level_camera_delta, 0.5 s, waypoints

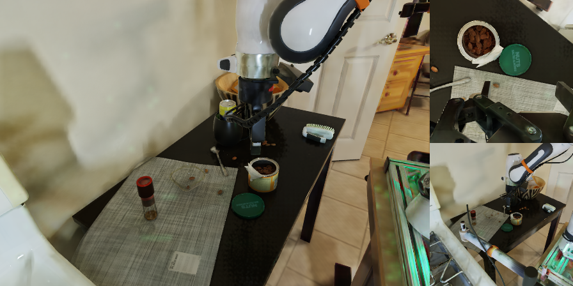R 77 355 536, -1 100 -6, -1 -6 -100, 88. Camera 537, -2 54 84, 100 4 0

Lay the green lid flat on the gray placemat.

R462650468507473500500
